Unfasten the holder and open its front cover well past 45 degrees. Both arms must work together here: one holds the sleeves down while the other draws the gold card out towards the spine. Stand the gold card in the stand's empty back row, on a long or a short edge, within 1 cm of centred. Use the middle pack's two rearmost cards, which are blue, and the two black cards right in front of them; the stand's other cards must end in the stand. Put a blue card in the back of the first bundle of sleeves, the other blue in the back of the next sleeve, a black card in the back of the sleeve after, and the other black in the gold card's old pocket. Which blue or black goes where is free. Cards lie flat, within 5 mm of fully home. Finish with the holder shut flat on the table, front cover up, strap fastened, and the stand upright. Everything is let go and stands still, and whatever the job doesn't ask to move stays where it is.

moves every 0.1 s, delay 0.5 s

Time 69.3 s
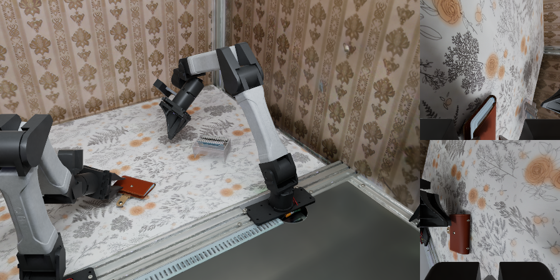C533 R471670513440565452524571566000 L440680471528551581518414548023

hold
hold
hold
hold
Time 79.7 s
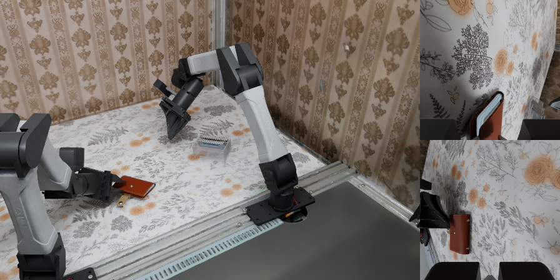C533 R471670513440565452524571566000 L441682470531557576518418554022

L499498505500497502500
L499494506501497502500
L499492507501497502500
L499489507502497501500
L499489507502497501500
L500490507502498501500
L500490508502498501500
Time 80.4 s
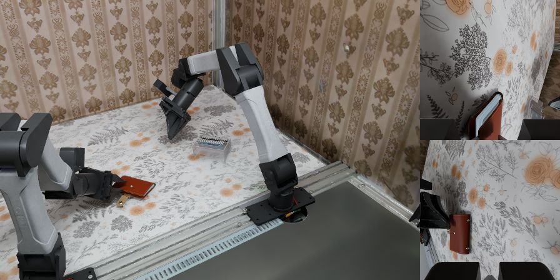C533 R471670513440565452524571566000 L441682470530557577518418554022

L500490508503498501500
L500489509503498501500
L500490508503498500500
L500491508503498500500
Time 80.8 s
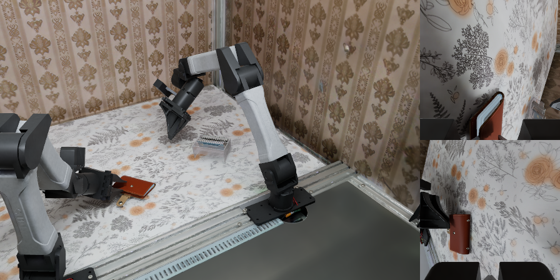C533 R471670513440565452524571566000 L441682469529558576519418555022

L500491508503499500500
L500491507503499500500
L500491507503499499500
L500491507503499499500
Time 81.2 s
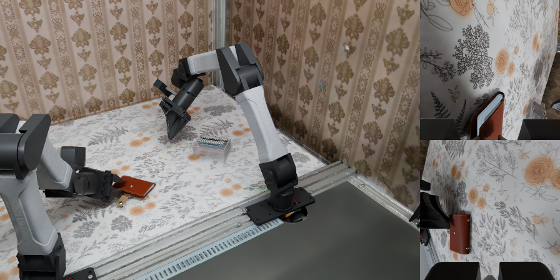C533 R471670513440565452524571566000 L441682469529559576519419556022

L500492507503499499500
L500492506503500499500
L502492505503501499500
L502493503502501499500
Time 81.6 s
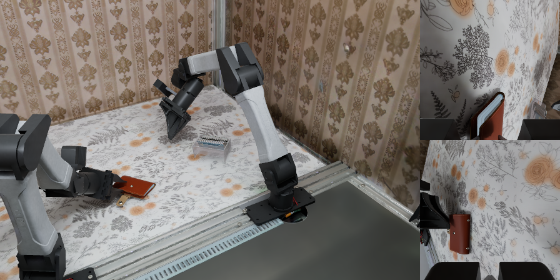C533 R471670513440565452524571566000 L441682469528559576519419556022

L502495502
L502496501
L501497501
L501497501
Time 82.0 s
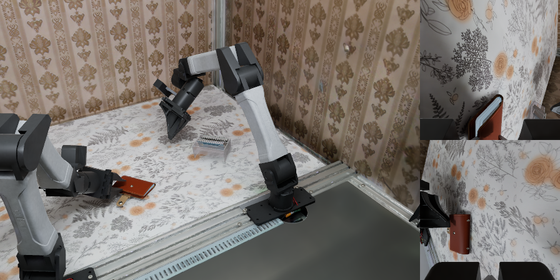C533 R471670513440565452524571566000 L440681470526559576519419556023

L501497500
L501498500
hold
hold
hold
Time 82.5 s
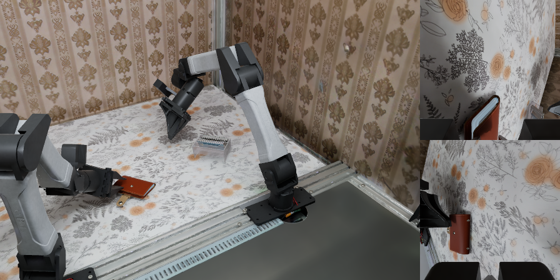C533 R471670513440565452524571566000 L440680471526558577519419555023

L501499500501501499495
L502496501502501499495
L502495501502501498495
L502495501502500498495
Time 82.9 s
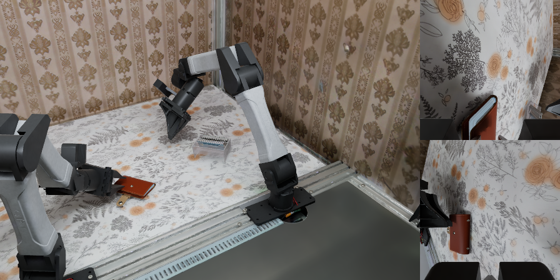C533 R471670513440565452524571566000 L440680471526557578519418554023

L501495501502500499495
L501497500501500499495
L501499499500501499495
L501500498500501500495
hold
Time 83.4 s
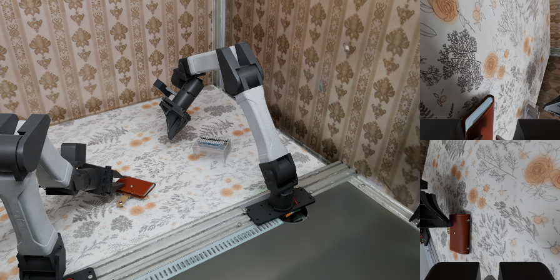C533 R471670513440565452524571566000 L441679472527556579518417553014

hold
hold
L500501499500500500508
hold
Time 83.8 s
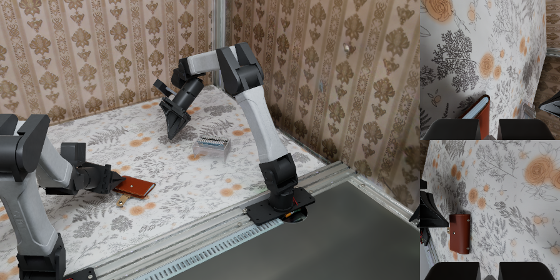C533 R471670513440565452524571566000 L441677472527554579517416552000

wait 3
L500502499
L500502498
L500502498
L500502498
L500503498
L500502498
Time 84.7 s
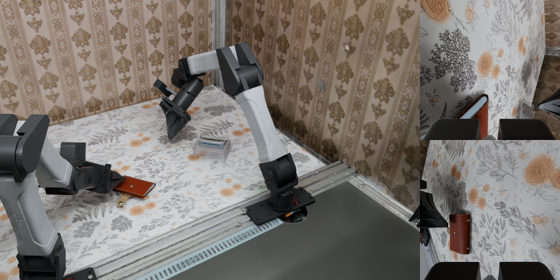C533 R471670513440565452524571566000 L441677473527554580517416551000

L500502498
L500502498
L500505497496500501490
L499507496493500502500
L499507498492500503500
L498501504494500504500
L498496510499500503500
L497494513502500503500
L497497511502500503500
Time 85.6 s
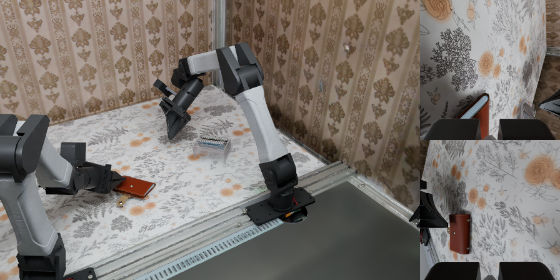C533 R471670513440565452524571566000 L441678471528556578518417553000

L497499510502499503500
L497501510501499503500
L497503509
L497505509
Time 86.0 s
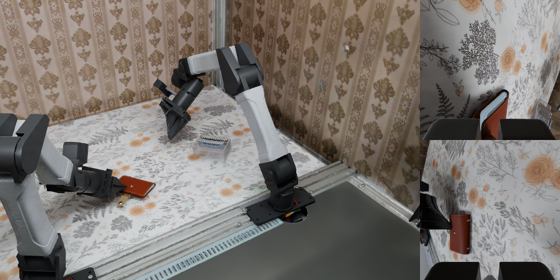C533 R471670513440565452524571566000 L441682468528564571519423562000

L497507508
L497508507499500503500
L497509505498500503500
L497508505498500503500
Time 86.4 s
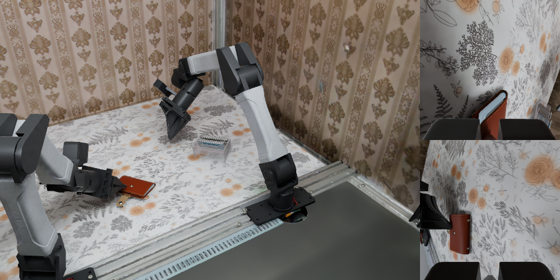C533 R471670513440565452524571566000 L441682469527564572519423561000

L498505506
L498504506
L498503506
L497503507
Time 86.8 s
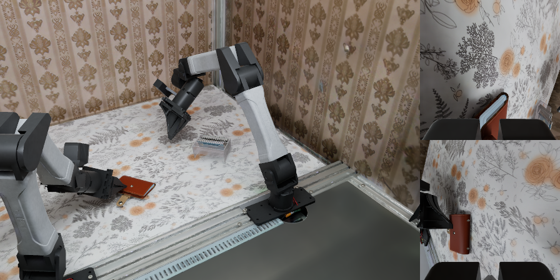C533 R471670513440565452524571566000 L441683469527564572519423561000

L497503507
L498502506
L498502503
L498502501
L499502501
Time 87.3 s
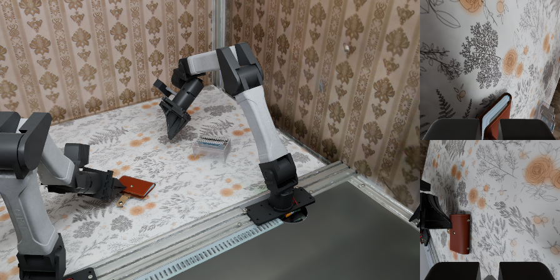C533 R471670513440565452524571566000 L441684469527565571520424562000

L499502500
L499502500
L499502499
hold
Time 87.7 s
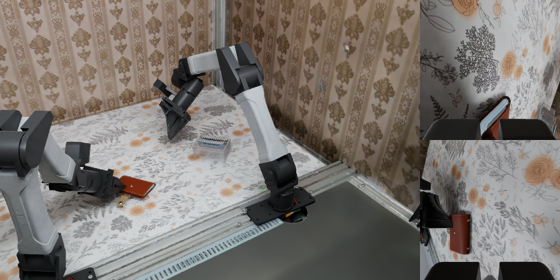C533 R471670513440565452524571566000 L441684471526565571521424562000

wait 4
L497501495500499500506
L496500491
L495500486
L495500481
L495498479
L495496480
L496491482499501499520
L498486484499501499520
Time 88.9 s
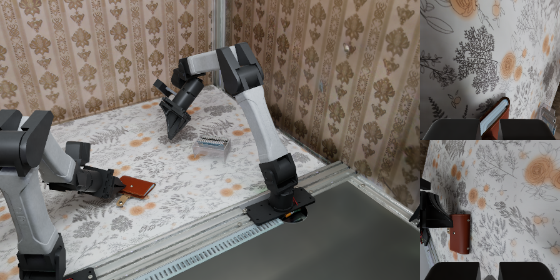C533 R471670513440565452524571566000 L441684471526565571521424562000

L500481489500502499512
L501477493502501499500
L502478498505507504515
L502477504509513510515
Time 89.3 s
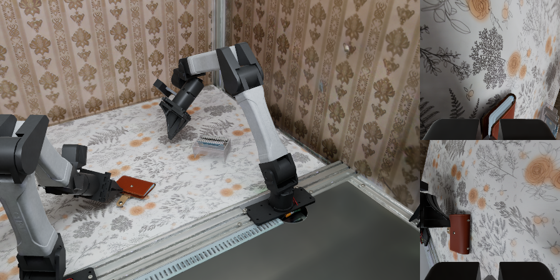C533 R471670513440565452524571566000 L439684466524567571521425563004

L504479506512517514506
L504482506513520516500
L505485504512521516500
L506487503512522517500
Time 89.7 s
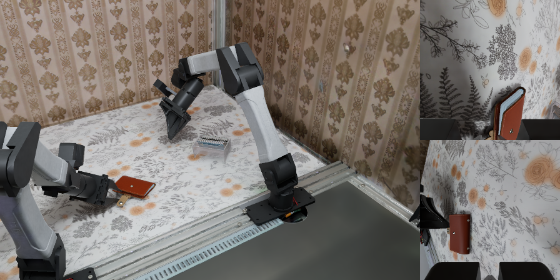C533 R471670513440565452524571566000 L438683461523572565523431568025

L506487504512522517500
L506488503511522518500
L506488504511522518500
L506488504511522517500
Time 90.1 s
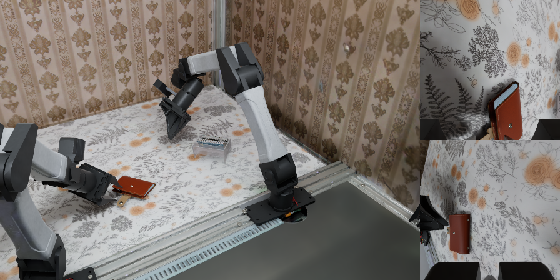C533 R471670513440565452524571566000 L438681461523572565542432560036

L505489504511521517500
L505490503511521517500
L505490503511521517500
L505490504510521518500
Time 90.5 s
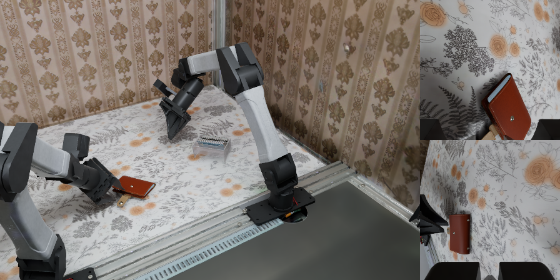C533 R471670513440565452524571566000 L439682460523572565565439545036

L505489505510521518500
L505489505511521517500
L504490505510521517500
L504491504510521517500
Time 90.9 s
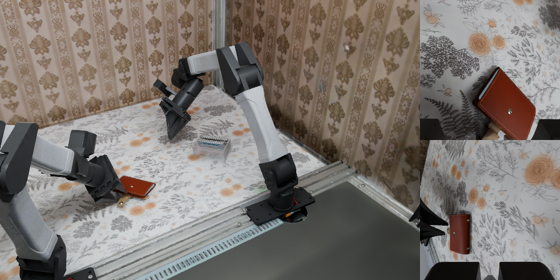C533 R471670513440565452524571566000 L440682459523573565581449528036

L505491504510522517500
L505491504510521517500
L505492505510521517500
L505493506509521517500
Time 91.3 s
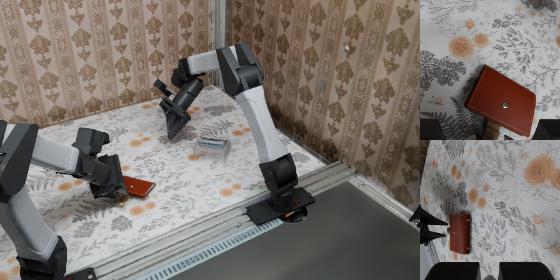C533 R471670513440565452524571566000 L441682459523573564594467505036

L505495507507515512500
L505497508506510506500
L505499509505505501500
L506499509504503499500
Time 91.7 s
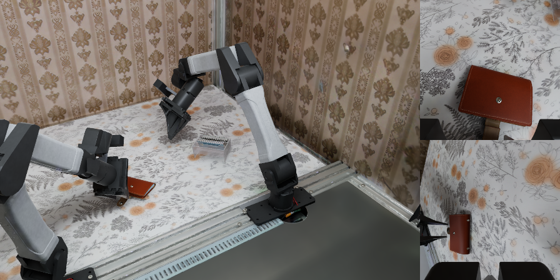C533 R471670513440565452524571566000 L442683458522574564597485483036

L506502505502502498500
L506501504502502498500
L506500504502502497500
L506501502502502497500
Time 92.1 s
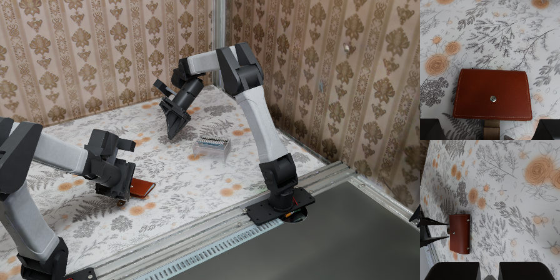C533 R471670513440565452524571566000 L442684459521574564595500469036

L506502502502502497500
L506501500501502497500
L505501498500502498500
L505499497501502498495
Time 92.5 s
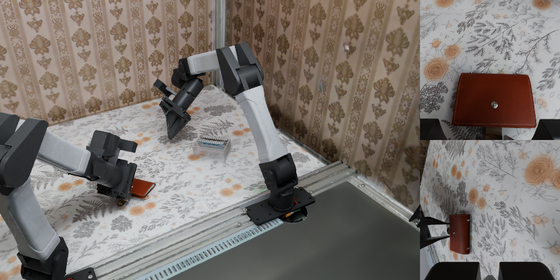C533 R471670513440565452524571566000 L442686461521574565595501469036

L505499498501502497495
L505499498501502497492
L504499498501502497492
L504500496500502498492
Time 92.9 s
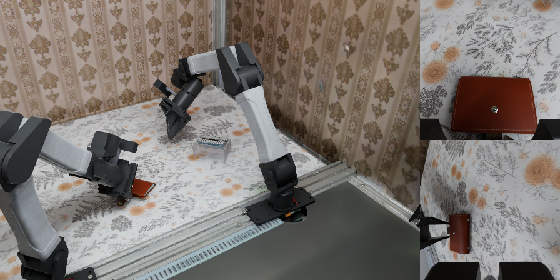C533 R471670513440565452524571566000 L442687462521573565595501469036

L503500496500502498492
L502500496500501498495
L502500496499501498492
L502500497499501499495
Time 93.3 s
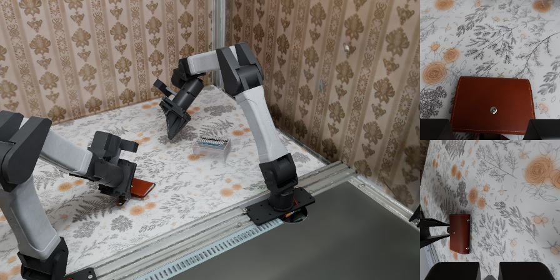C533 R471670513440565452524571566000 L442686462521572566595501468024

L502500498499501499495
L501500498499501499506
L501500498
hold
